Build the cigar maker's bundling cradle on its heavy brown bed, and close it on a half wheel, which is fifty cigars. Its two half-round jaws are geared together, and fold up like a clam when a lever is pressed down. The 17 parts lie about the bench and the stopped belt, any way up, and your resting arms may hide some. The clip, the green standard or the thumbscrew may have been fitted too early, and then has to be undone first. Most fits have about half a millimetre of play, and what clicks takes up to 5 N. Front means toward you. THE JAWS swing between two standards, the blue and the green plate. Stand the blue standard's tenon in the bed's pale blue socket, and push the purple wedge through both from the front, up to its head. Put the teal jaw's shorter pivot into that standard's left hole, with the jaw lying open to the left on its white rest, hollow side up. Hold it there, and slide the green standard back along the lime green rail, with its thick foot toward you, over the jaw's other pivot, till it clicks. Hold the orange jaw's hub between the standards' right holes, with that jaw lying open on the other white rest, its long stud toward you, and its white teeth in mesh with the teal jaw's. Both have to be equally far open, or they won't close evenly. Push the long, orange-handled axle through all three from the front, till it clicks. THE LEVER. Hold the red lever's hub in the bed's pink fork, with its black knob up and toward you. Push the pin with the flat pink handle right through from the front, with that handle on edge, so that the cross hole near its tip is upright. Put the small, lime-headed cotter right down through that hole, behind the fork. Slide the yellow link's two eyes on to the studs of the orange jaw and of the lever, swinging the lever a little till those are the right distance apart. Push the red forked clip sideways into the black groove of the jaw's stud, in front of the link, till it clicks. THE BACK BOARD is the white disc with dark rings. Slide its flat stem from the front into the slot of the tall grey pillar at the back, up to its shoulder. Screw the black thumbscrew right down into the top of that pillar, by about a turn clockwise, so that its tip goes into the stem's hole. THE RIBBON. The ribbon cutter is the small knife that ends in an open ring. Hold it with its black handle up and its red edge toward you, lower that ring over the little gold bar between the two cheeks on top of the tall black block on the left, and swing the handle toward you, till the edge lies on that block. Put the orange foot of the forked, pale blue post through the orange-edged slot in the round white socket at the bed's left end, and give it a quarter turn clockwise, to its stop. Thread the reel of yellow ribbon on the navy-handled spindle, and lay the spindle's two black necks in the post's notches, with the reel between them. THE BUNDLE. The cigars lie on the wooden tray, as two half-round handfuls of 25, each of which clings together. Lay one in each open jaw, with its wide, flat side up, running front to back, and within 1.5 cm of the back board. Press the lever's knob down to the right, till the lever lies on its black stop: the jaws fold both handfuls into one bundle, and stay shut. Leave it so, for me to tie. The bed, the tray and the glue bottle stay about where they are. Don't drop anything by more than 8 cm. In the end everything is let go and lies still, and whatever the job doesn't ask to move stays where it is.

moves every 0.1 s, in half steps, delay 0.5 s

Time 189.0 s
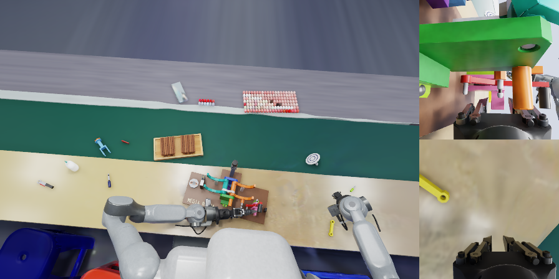C563 R663804317532590530459485590022e642706206 L557792300599510507510401499038e405745289

R535502508501490482500
R524506503499494488500
R518510501500496492500
R514512503500496494500
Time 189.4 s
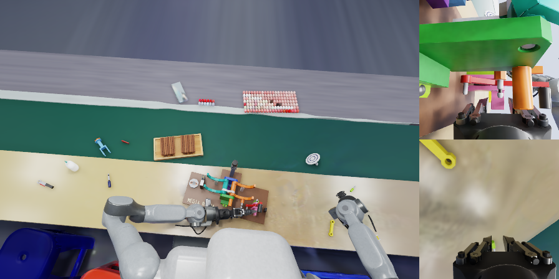C563 R676802321548580537447492585022e642705207 L557792300599510507510401499038e405745289

R514512501
R512510501498498496500
R510510501
R508510502498498496500
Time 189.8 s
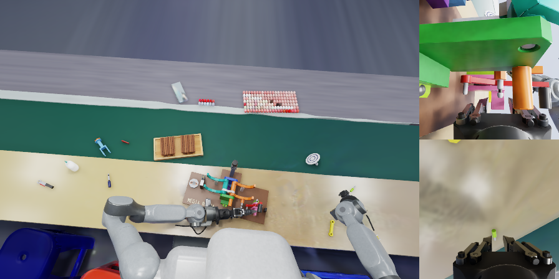C563 R682802323554573541442497581022e643703209 L557792300599510507510401499038e405745289

R508510500
R506510500
R506508500500498498500
R502506498
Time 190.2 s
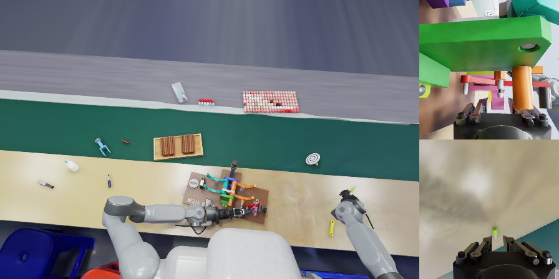C563 R684803324555572542441498580022e644702211 L557792300599510507510401499038e405745289

R502506494
R502504494
R502504494
R500504494
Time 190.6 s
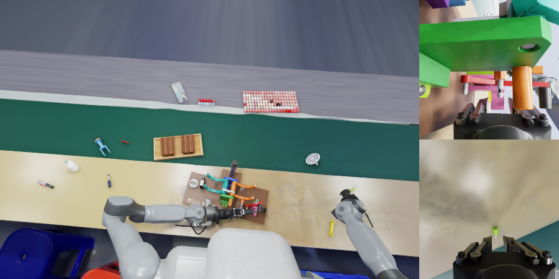C563 R686804325556571543440499580022e644701213 L557792300599510507510401499038e405745289

R500504494
R500504496
hold
hold
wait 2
